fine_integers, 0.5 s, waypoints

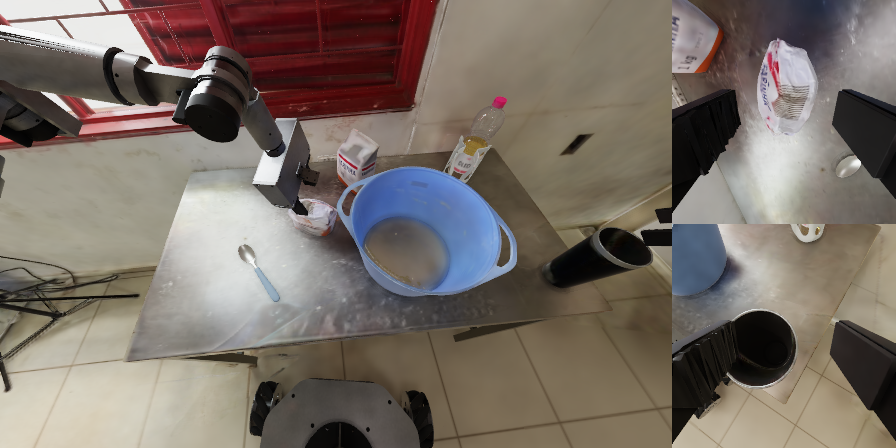R 548 -574 218, 41 39 -82, 64 -77 -5, 72. L 640 101 166, 18 -15 -97, -97 14 -20, 72. Base. Head 3 57. Camera 298 1 579, 54 5 -84, 5 -100 -2
54797,-57388,21786,-26263,-9208,-7911,7200,64048,10102,16599,-20020,23446,-3673,7171,0,0,0,505,10005

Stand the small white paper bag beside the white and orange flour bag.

54818,-57369,21788,-26268,-9200,-7905,7200,64270,10298,16082,-18231,24622,-3638,7198,1,0,-4,502,9999
